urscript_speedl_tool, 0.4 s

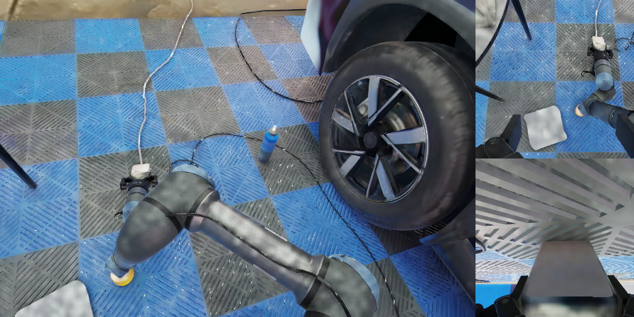R -258 1048 677, -16 50 85, -98 0 -19, 73. L -375 357 198, -12 89 44, 95 -3 32, 88. Camera 1110, 12 78 61, 99 -15 0

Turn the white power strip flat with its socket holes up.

speedl(in_tool([0.042, 0.001, 0.003, 0.00, 0.12, 0.00]), a=5) # right
rq_move(160) # right
speedl(in_tool([0.000, 0.000, 0.000, 0.00, 0.00, 0.00]), a=5) # left
rq_move(0) # left
